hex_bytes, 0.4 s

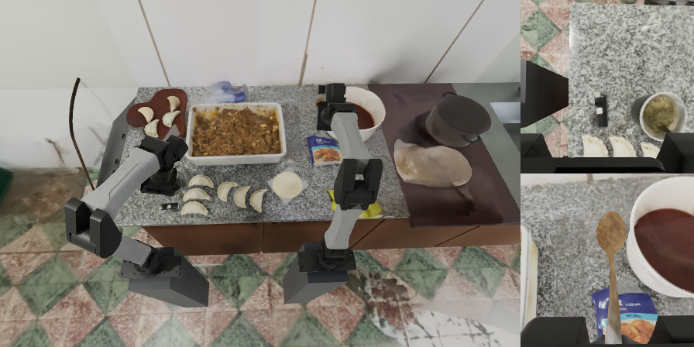R 255 826 671, 4 78 62, 100 -2 -5, 16. L -291 847 415, -38 92 5, -4 -7 100, 37. Camera 992, 2 87 50, 100 -2 0

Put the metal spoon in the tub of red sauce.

A64C10A6D714868935FDA80080080080080080076C
